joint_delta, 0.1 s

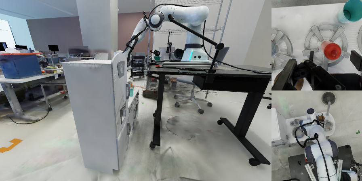R joints 3 80 1 -71 -2 139 5, 620 47 104, -20 0 -98, 1 100 0, 73. Camera 226 1101 442, 23 -91 -34, -97 -25 1

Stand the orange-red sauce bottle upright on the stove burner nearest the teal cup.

R498380501372502505504512
